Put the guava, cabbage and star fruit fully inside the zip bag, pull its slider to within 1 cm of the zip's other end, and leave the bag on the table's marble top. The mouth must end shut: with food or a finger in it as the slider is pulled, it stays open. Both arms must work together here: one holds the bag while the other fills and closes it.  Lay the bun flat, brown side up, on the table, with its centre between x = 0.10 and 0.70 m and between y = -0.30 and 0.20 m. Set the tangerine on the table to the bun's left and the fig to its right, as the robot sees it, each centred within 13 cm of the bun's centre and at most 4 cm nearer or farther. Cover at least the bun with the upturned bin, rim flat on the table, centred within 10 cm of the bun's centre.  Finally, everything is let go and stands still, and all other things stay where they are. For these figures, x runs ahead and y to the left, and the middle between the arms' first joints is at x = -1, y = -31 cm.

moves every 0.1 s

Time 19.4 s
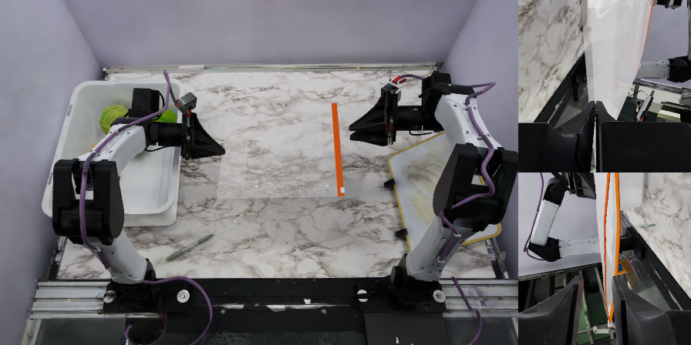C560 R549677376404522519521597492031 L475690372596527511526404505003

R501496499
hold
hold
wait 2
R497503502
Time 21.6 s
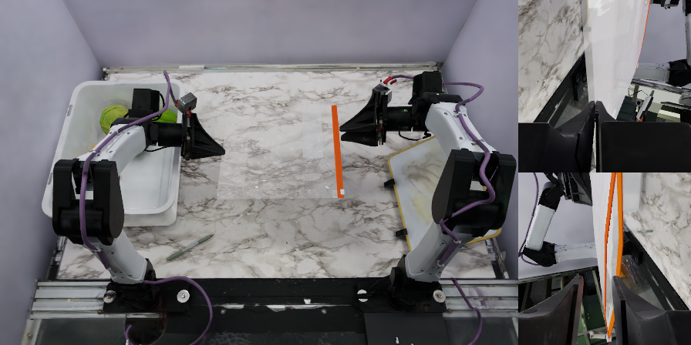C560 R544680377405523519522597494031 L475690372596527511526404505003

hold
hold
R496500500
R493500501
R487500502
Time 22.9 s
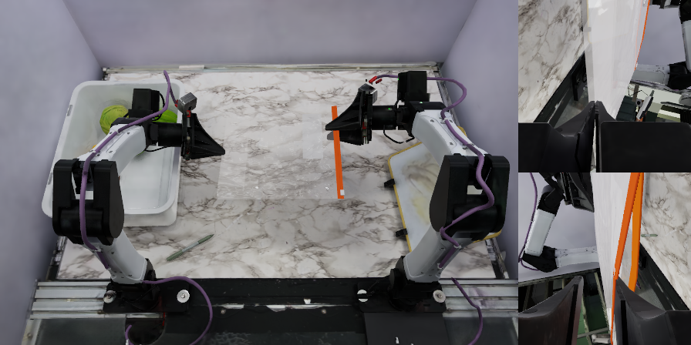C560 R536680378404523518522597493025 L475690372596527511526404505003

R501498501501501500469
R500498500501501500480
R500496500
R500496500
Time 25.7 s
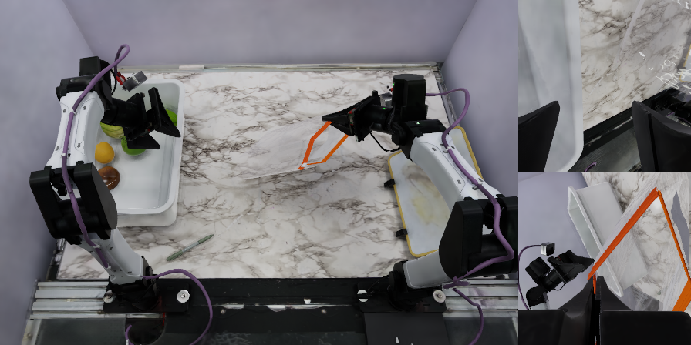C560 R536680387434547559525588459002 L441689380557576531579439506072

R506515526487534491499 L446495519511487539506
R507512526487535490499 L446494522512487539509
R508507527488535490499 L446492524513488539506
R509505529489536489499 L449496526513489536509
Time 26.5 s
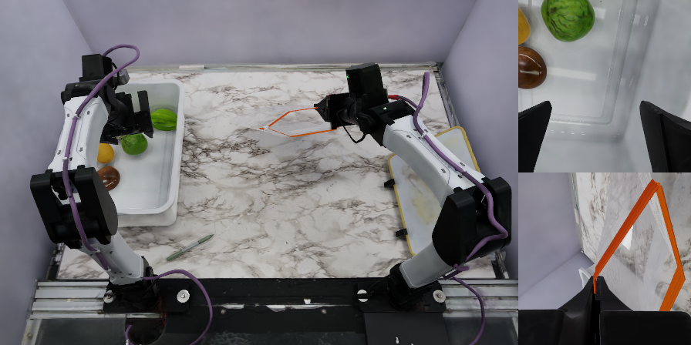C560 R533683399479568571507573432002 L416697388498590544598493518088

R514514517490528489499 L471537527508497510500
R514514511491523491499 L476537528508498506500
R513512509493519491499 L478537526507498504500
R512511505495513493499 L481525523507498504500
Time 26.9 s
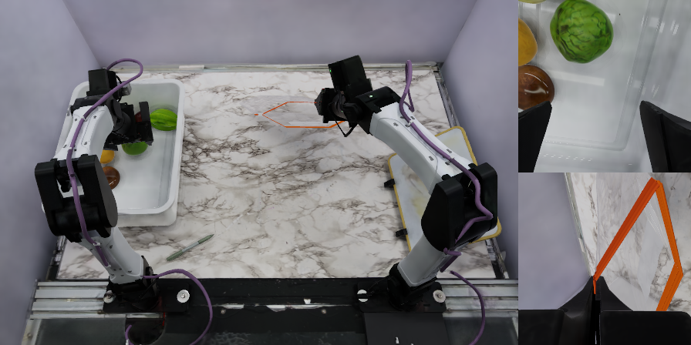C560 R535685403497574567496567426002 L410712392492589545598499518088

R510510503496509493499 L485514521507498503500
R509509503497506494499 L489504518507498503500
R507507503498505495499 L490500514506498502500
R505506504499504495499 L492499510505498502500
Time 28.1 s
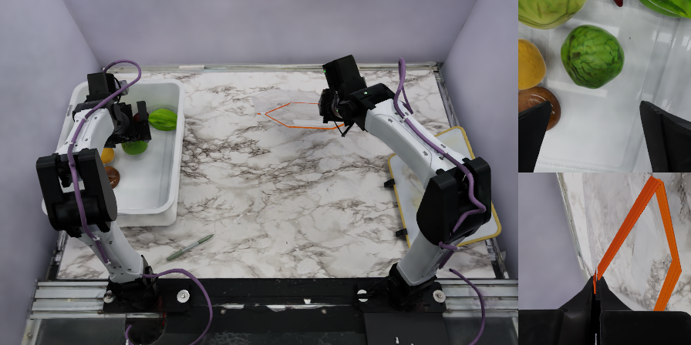C560 R537688404506576565494565424002 L407714397489586550598501520088

L501498501
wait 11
L498507503
L496515506
L493527510
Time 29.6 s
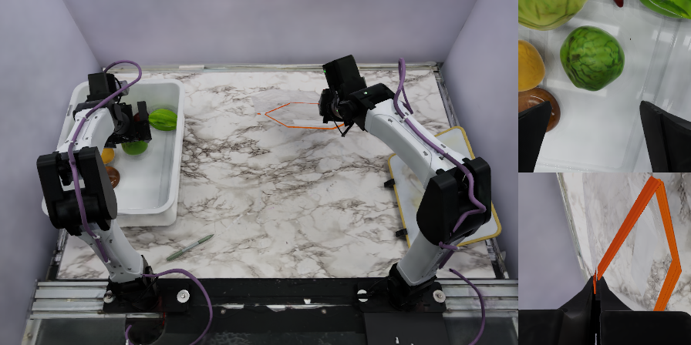C560 R537688404506576565494565424002 L407716397489586549598501520088

L491535515
L490537517
L491537516
L493531513
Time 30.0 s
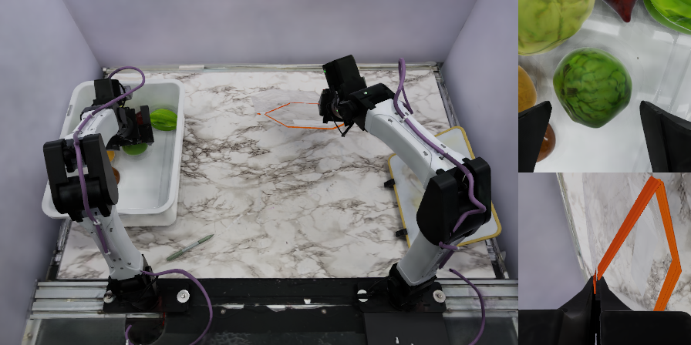C560 R537688404506576565494565424002 L405727402489587548598501520088

L494526510
L495520506
L496517504
L497513500
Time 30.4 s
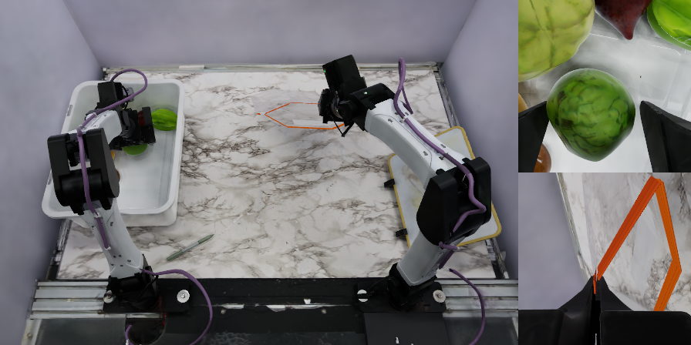C560 R537688404506576565494565424002 L404731406489586550598501520088

L497510498
L497508496
L498508495
L498508494
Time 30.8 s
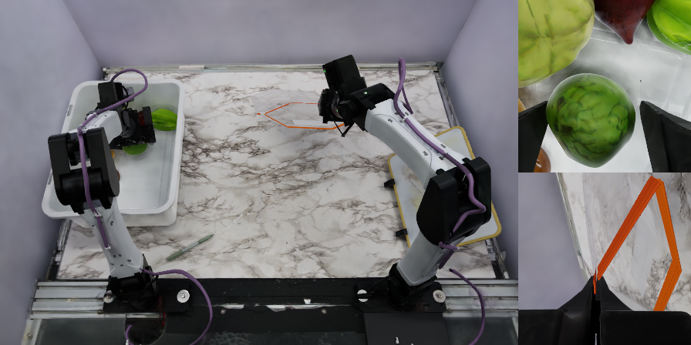C560 R537688404506576565494565424002 L404732406489585551598501520088

L498508494
L498507494
L498504497
hold
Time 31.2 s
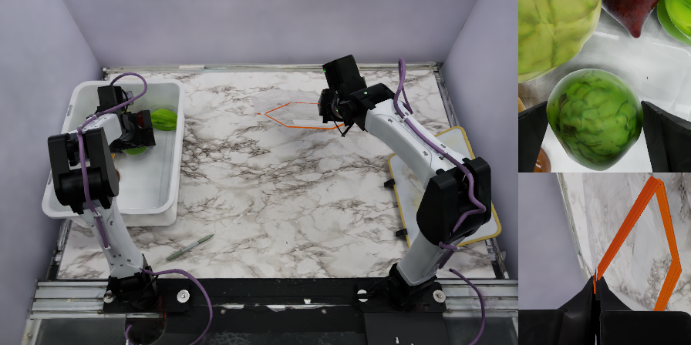C560 R537688404506576565494565424002 L403734405489586550598501521088

hold
hold
hold
hold
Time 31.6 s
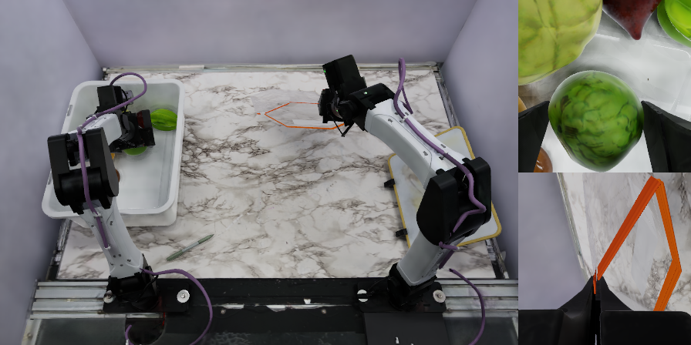C560 R537687404506576565494565424002 L403734405489586550598501520088

hold
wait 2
L501500499500500500465
L501500499500500500465
L501500499500500500474
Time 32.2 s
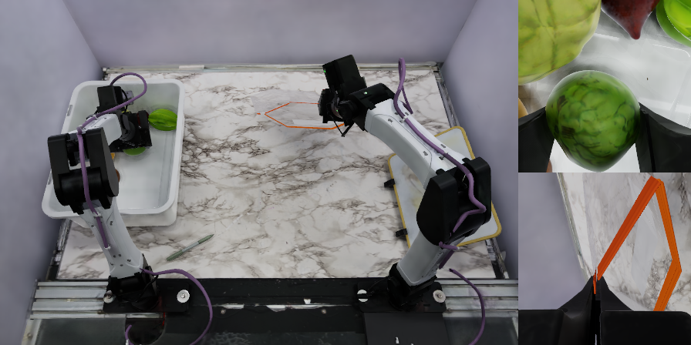C560 R537687404506576565494565424002 L403734405489586551598501520068

L501500499500500500485
L501500499500500500485
L501500499500500500485
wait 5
L501494498
L501489496
L502475493
L503461490
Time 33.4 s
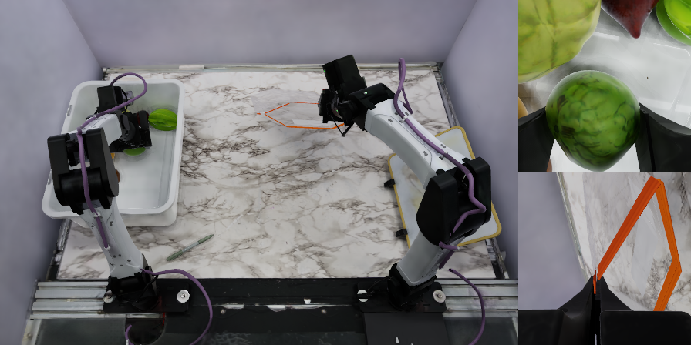C560 R537687404506576565494565424002 L403734405489586550598501520068

L505442488
L506425491
L509411496504500501490
L512406498504500501490
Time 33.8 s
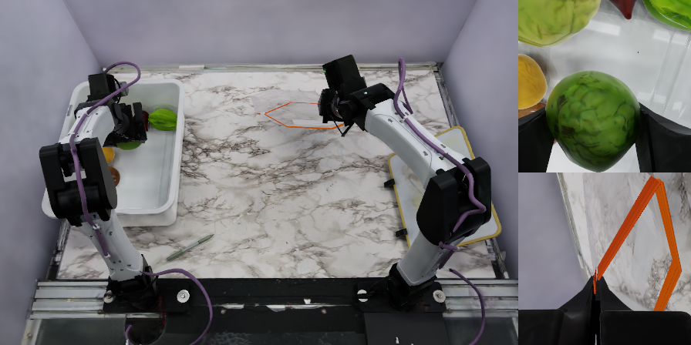C560 R537687404506576565494565424002 L404720401489587549598501520068

L516409494503499500490
L522415490501499498490
L530430485502496493490
L536441484505494489490
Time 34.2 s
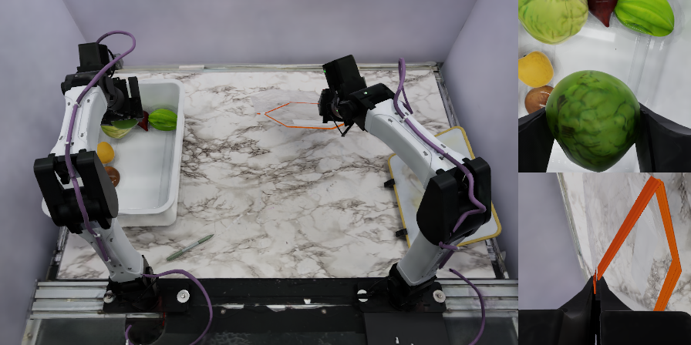C560 R537687404506576565494565424002 L410695401491585553598498520068

L547458482510491482490
L556468485515489476490
L562477489519487472490
L564480495522486469490
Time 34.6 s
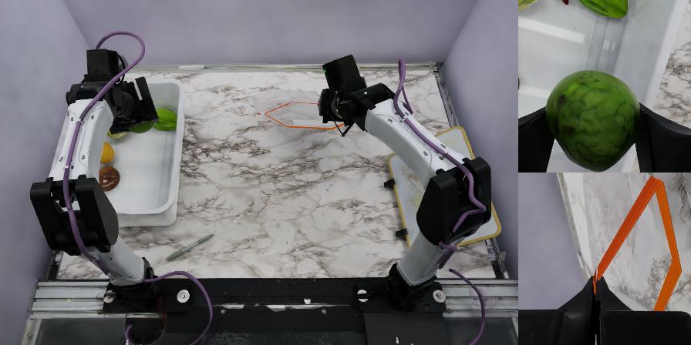C560 R537687404506576565494565424002 L422690394500582558595481526068

L564479504525485468490
L563475508527485467490
L563471511528484466490
L562468512529484466490
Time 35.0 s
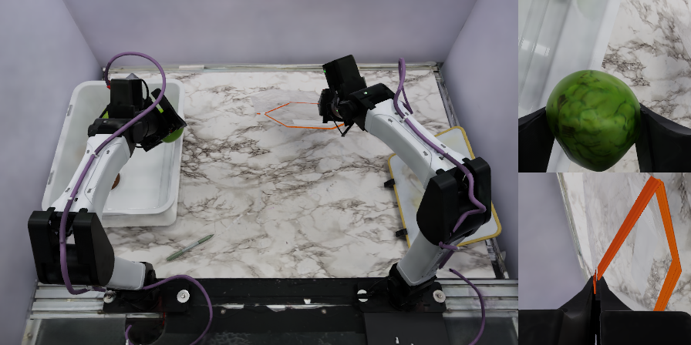C560 R537687404506576565494565424002 L443692390515568572580449532068

L562463512529483466490
L561459512529482467490
L562451512529481467490
L562444512529480467490
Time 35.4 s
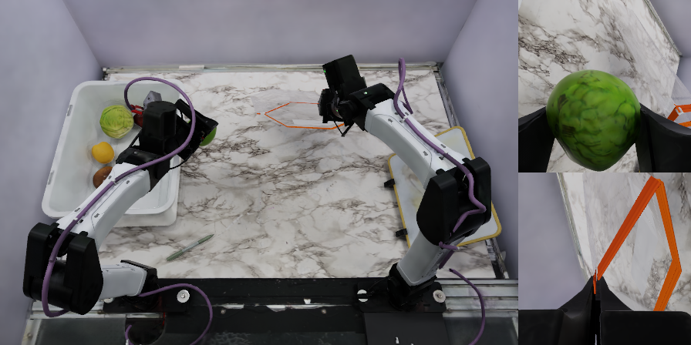C560 R537687404506576565494565424002 L462692387522552582562427529068

L562438510528480467490
L560435508527479467490
L558437507525478467490
L557444507523478467490
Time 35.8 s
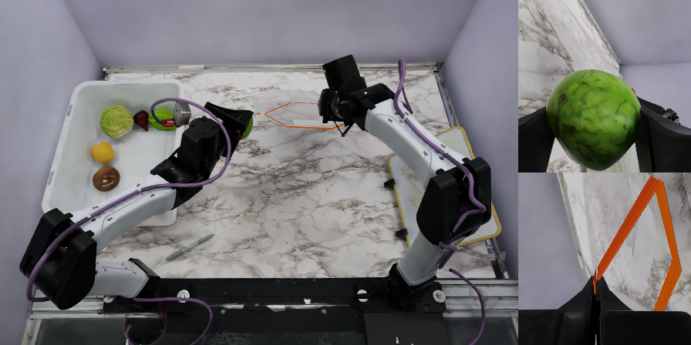C560 R537687404506576565494565424002 L485681386524528593539410517068

L555448507521479468490
L553444507521479468490
L549445510520482470490
L545452510518484473490
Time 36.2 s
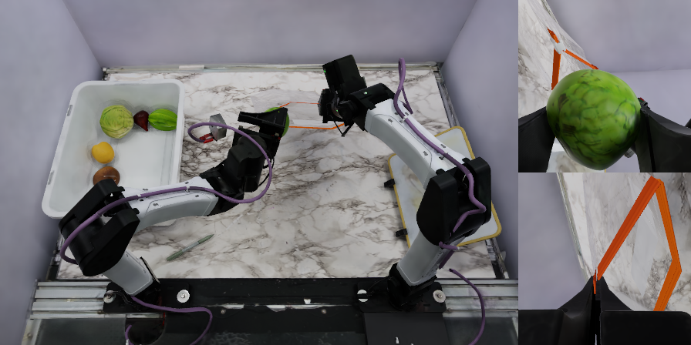C560 R537687404506576565494565424002 L508677385517510598518402507068

L535469512513487479490
L530482512509490485490
L522485510507493488490
L517484507506494490490
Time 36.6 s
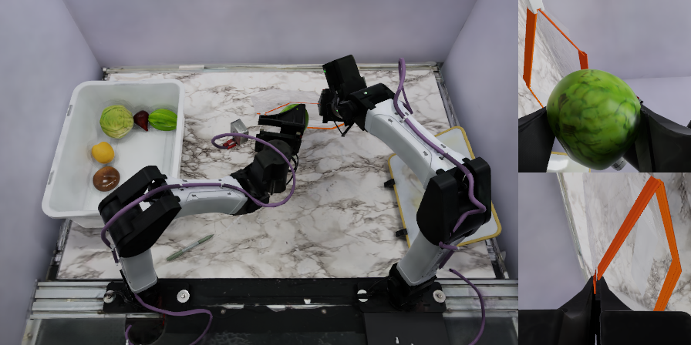C560 R537687404506576565494565424002 L518678388511503599509400502068

L510481504505496491490
L506478502504497492490
L504478501504498493490
L504479502503498493490
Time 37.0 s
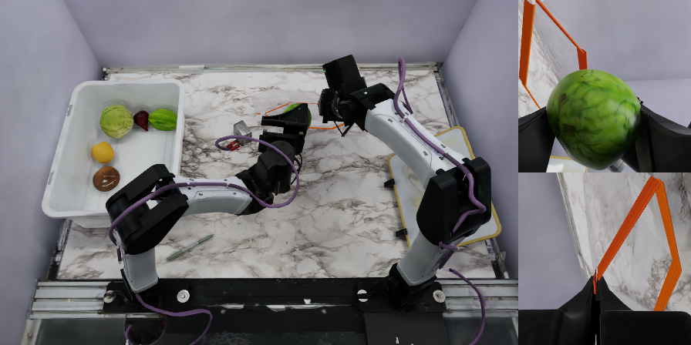C560 R537687404506576565494565424002 L519678388509501600508400501068

L504480501503498494490
L504481501503498494490
L504484501502498495490
L502492500501499497490
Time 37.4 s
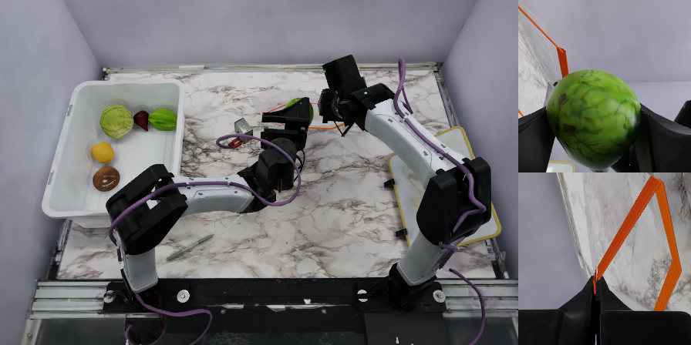C560 R537687404506576565494565424002 L520673388508498600503400498068

hold
L500503500
L500504500
L500503500
L501503500
L501503500
L500503500
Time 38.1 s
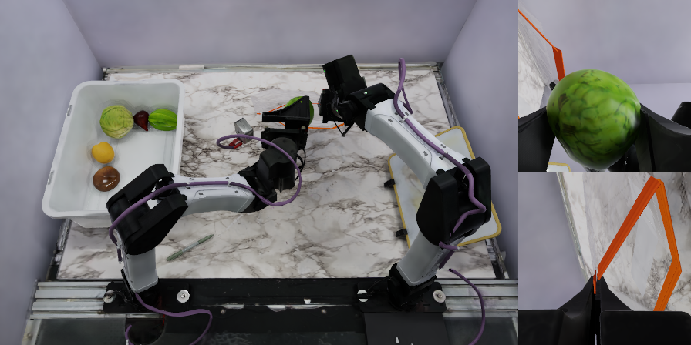C560 R537687404506576565494565424002 L520672389507498600501400498068

L500502500
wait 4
L500505502
L500509503500501500490
L501513507
L502516510
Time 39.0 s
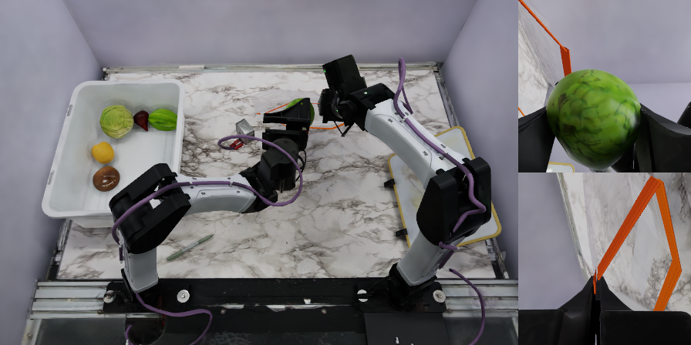C560 R537687404506576565494565424002 L520674389507499600502400499068

L502516511
L501514513
L499510512501501497490
L499508509501502497490
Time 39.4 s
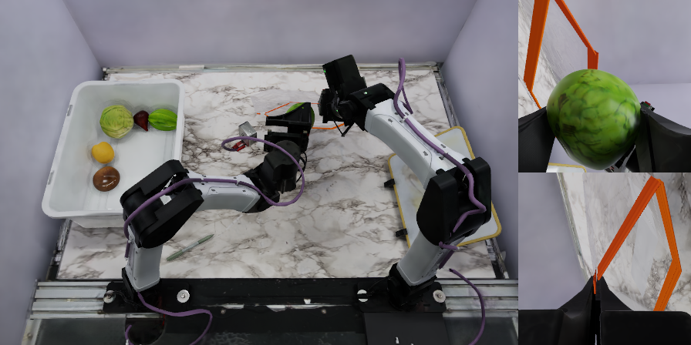C560 R537687404506576565494565424002 L521681391507501600505400500068

L500507505498502497490
L500507503496502497490
L500512501490501498490
L501516500486501499490
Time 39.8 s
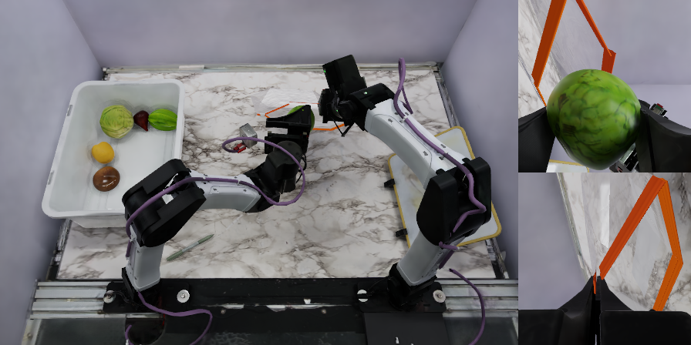C560 R537687404506576565494565424002 L522686392508506599504400506068

L503518502483501500490
L504514503483502499490
L504514506484502498490
L503517509485501499490
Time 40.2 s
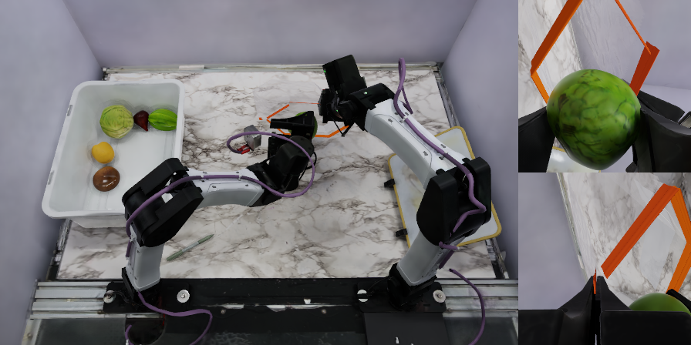C560 R537687404506576565494565424002 L525692392510522597505402521068

L501519512486500499490
L501522513486500500490
L500522510489500501490
L499519506491500501490
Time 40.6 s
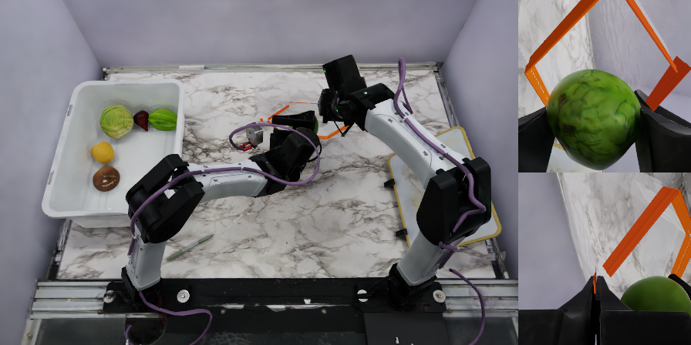C560 R537687404506576565494565424002 L526696395511531594505405531068

L498511504495500500490
L498504504
L498499505
L498498506
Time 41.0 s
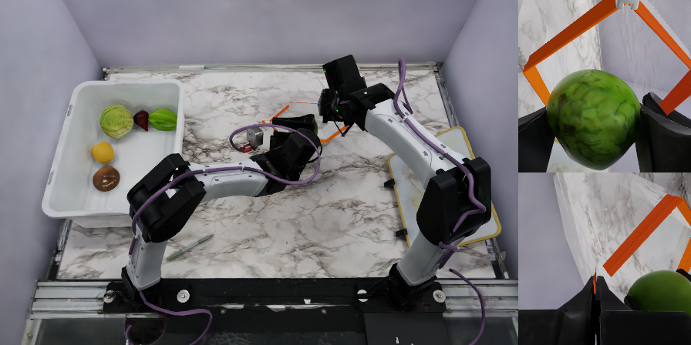C560 R537687404506576565494565424002 L526699394511535593506406535068

L497498506
L498498505
L498499504
hold
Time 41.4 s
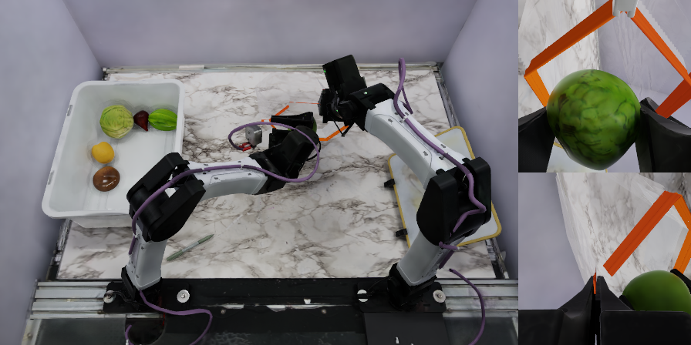C560 R537687404506576565494565424002 L525699396511535593505406535068

hold
hold
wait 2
L500499500500500500517
L500499500500500500517
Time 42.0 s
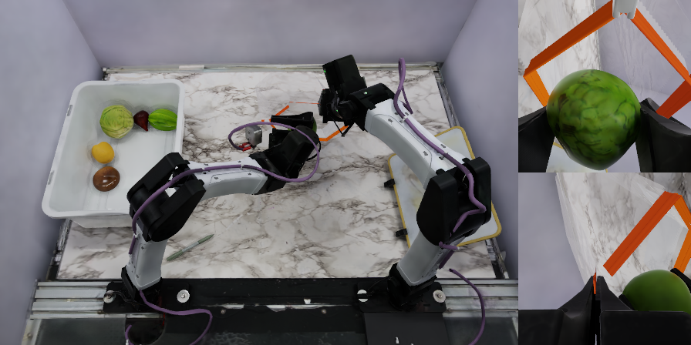C560 R537687404506576565494565424002 L525699396510535593505406535076

L500499500500500500515
hold
hold
hold
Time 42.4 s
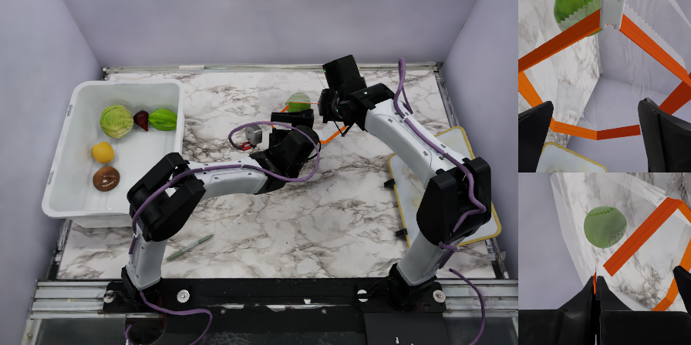C560 R537687404506576565494565424002 L525699396511535593505406535084

hold
hold
hold
hold
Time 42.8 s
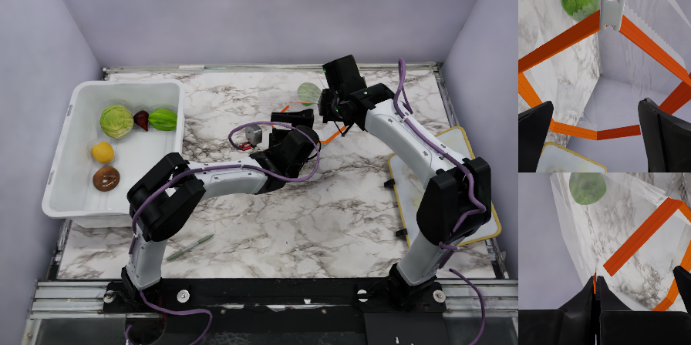C560 R537687404506576565494565424002 L525699396511535593505406535084

hold
hold
hold
L499497497
L498495495
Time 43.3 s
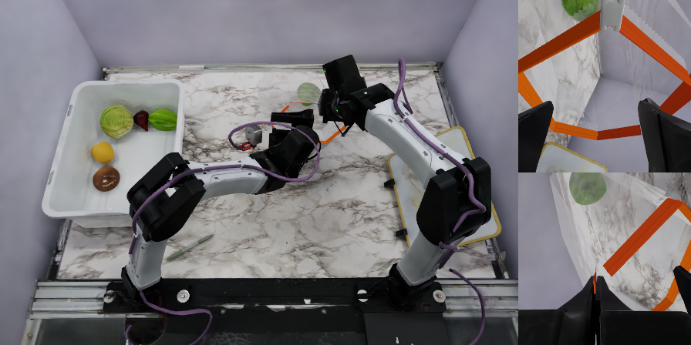C560 R537687404506576565494565424002 L525699396510536593505407535084

L495489489
L493482483
L487470475
L481460469
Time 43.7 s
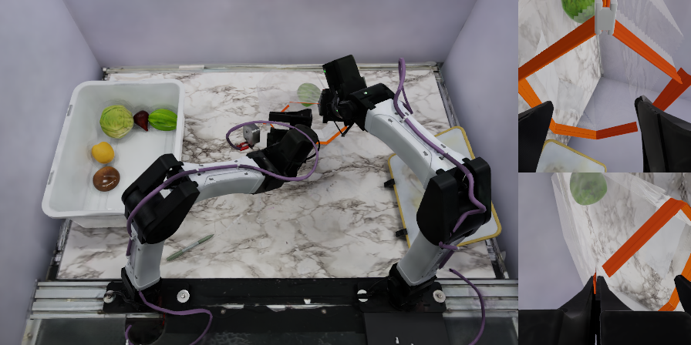C560 R537687404506576565494565424002 L524697394510537592506407536084

L474456464501500501500
L469457464
L459468471499502507500
L451477477498504512500
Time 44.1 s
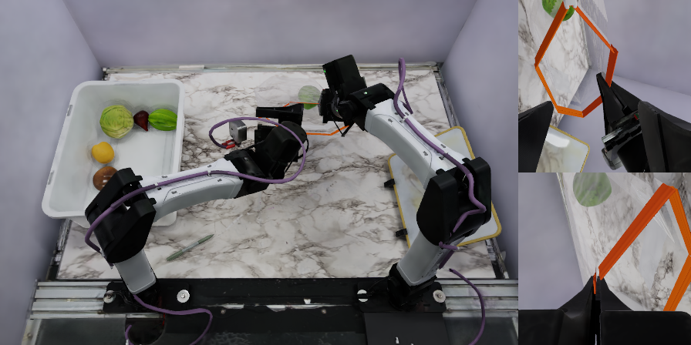C560 R537687404506576565494565424002 L516680385513535593504406535084

L442491486496510519500
L436500494494514524500
L431510501493519530500
L432517502492524533500
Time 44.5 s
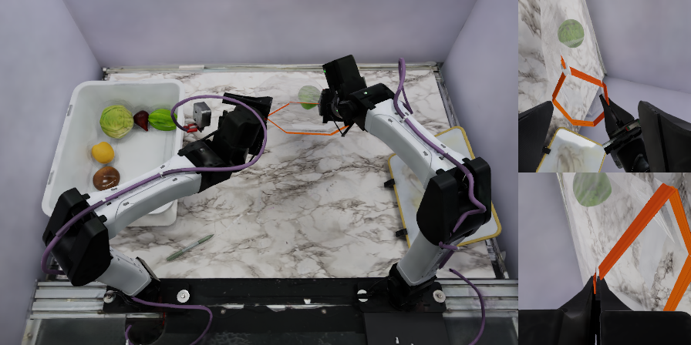C560 R537687404506576565494565424002 L495674387512540591522410537084

L436523500490528535500
L439526499489530536500
L441525498489532536500
L443520497490534535500
